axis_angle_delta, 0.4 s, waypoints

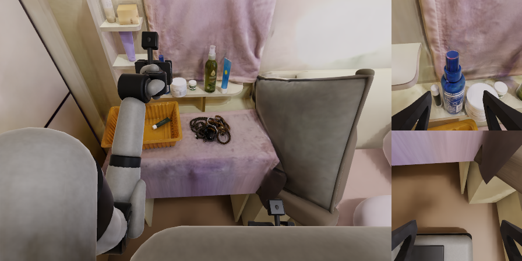R 284 -162 -111, 67 -1 -74, -1 -100 0, 89. L 661 181 237, 95 -5 -30, -6 -100 0, 55. Base. Camera 65 62 554, 70 0 -72, 0 -100 0

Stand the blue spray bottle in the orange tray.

right position: 0.0 0.0 0.0; gripper: 8.9
left position: -0.1 0.4 -0.1; gripper: 5.6
